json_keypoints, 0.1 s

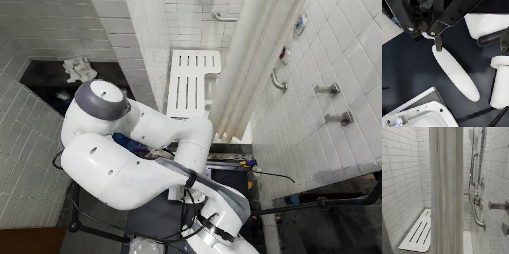R -242 -99 620, 21 10 -97, -84 53 -13, 74. Camera -223 -5 1390, 46 3 -89, 6 -100 0
{"arm": {"points": [-267.9, -110.6, 736.5, -203.1, -123.3, 625.9, -281.8, -73.8, 613.8]}}

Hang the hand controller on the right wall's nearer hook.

{"arm": {"points": [-311.4, -42.2, 727.9, -259.2, -59.4, 611.4, -327.6, 4.9, 609.1]}}
